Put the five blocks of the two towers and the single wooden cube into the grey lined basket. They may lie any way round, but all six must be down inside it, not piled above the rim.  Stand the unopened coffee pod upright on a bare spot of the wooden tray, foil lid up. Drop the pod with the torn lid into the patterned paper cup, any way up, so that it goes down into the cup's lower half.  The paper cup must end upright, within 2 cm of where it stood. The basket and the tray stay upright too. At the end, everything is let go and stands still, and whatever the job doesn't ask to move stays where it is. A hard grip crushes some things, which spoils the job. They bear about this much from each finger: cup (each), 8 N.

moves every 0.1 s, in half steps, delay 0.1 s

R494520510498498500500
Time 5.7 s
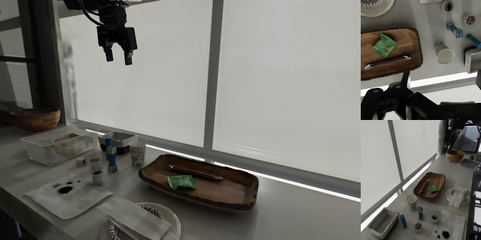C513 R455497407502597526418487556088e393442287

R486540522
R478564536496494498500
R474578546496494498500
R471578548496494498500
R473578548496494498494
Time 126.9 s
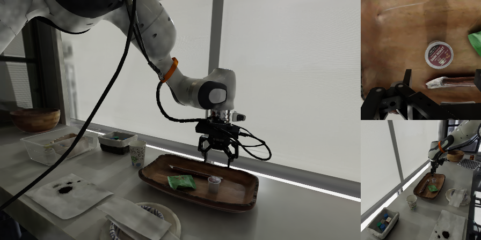C513 R541580414501600502409500541087e452466349

R492456490
R494478490
R494490492
R496494492
R496494492
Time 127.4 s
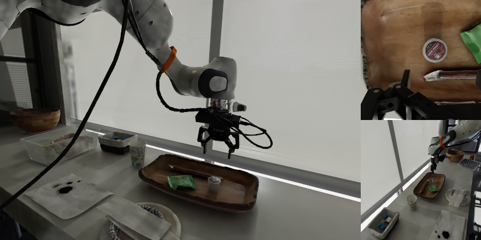C513 R540576414500600502409500541088e451464348

R496494492
R500492492
R502492496
R502492500
R502496500
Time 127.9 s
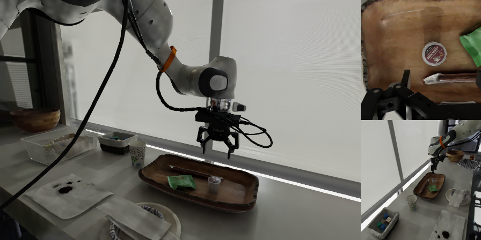C513 R540576412500600500409500541088e450464348

hold
hold
hold
hold
hold
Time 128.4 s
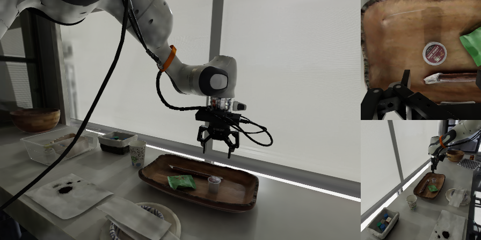C513 R540575412500600499409500541088e450463348

hold
hold
hold
hold
hold
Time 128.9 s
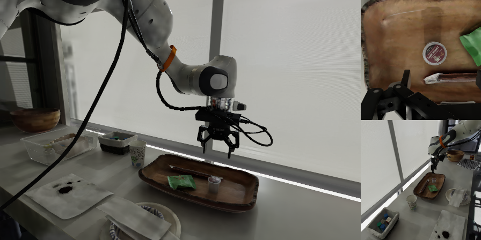C513 R540575412500600499409500541088e450463348

hold
hold
hold
hold
hold
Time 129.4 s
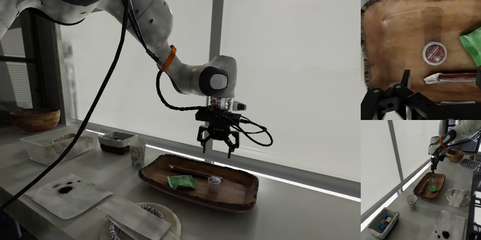C513 R540575412500600499409500541088e450463348

done
